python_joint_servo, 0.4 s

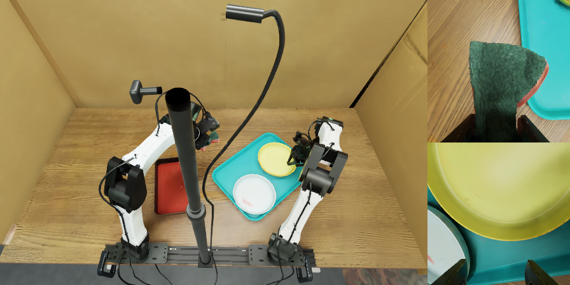R joints -26 125 102 -82 -21 -34, 353 -359 98, -5 41 -91, 9 -91 -41, 38. L joints -25 106 94 -48 13 24, 402 17 200, 32 -42 -85, -81 -59 -2, 30. Camera -163 -40 994, 57 2 -82, 2 -100 -2
right.servo_j([-0.456, 2.179, 1.777, -1.433, -0.362, -0.587])
right.gripper.move(0.038)
left.servo_j([-0.442, 1.854, 1.633, -0.844, 0.234, 0.416])
left.gripper.move(0.030)

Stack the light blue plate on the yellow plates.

right.servo_j([-0.367, 1.987, 1.453, -1.342, -0.323, -0.714])
right.gripper.move(0.032)
left.gripper.move(0.000)
